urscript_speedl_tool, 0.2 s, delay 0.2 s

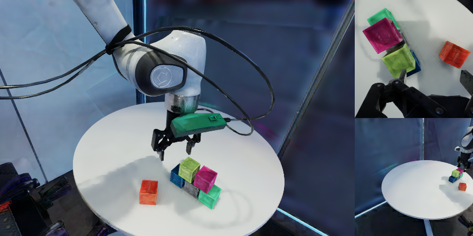R 25 347 389, 0 100 -1, -91 -1 -40, 88. Camera 509, 4 47 88, 100 -9 0

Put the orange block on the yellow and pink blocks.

speedl(in_tool([0.015, 0.036, 0.132, -0.01, 0.02, 0.23]), a=5)
rq_move(0)
